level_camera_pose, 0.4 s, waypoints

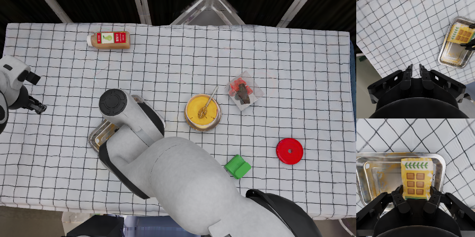R -151 884 136, 0 100 0, 69 0 72, 73. L -432 739 169, 0 100 0, 87 0 -50, 20. Camera 911, 0 99 17, 100 0 0
R462721284500600500569500572073 L392685292500600500587500450020

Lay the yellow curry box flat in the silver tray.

R462723284500600500570500572085 L392685292500600500587500451020
